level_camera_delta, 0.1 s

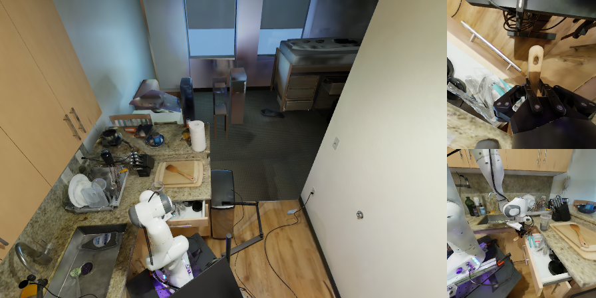R -499 1576 863, 0 100 -1, -72 0 -69, 27. Camera 1547, 0 67 75, 100 0 0

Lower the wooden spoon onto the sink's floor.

R516487499500500500473
